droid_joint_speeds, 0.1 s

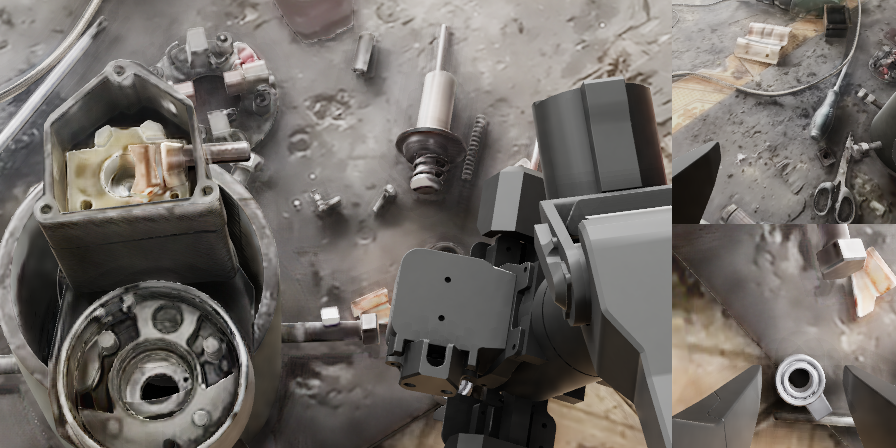R joints 15 141 120 -62 -23 -71, 467 -97 16, 0 40 -92, 100 -5 -2, 40. L joints -1 70 73 -44 1 0, 350 281 270, 75 -3 -66, -3 -100 1, 85. Camera 194 -62 1005, 34 4 -94, 12 -99 0

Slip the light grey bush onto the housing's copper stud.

[0.01, 0.02, -0.03, 0.04, -0.01, -0.02, 0.56, 0.00, 0.00, 0.00, 0.00, 0.00, 0.00, 0.01]
